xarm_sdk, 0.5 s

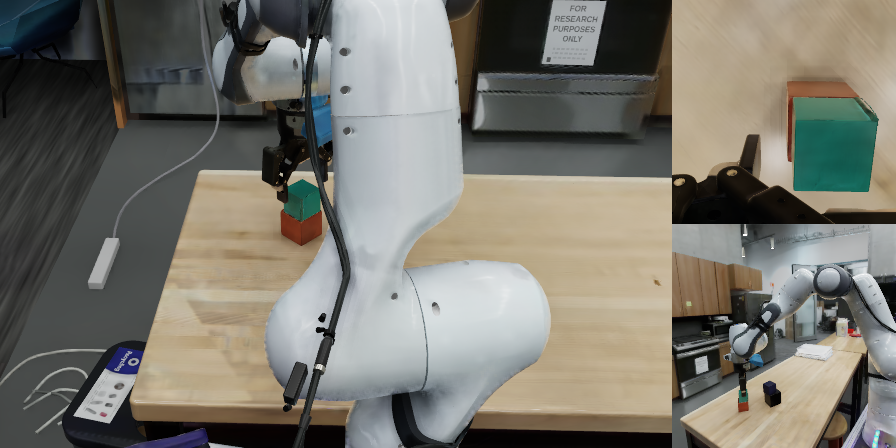R 571 204 93, -2 -2 -100, -81 59 1, 88. Camera -549 -15 844, 80 12 -58, 15 -99 0
arm.set_servo_cartesian([570.6, 203.5, 93.4, 179.6, -1.4, -126.0])
arm.set_gripper_position(845)

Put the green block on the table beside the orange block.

arm.set_servo_cartesian([575.8, 207.6, 73.6, 180.2, 0.0, -126.5])
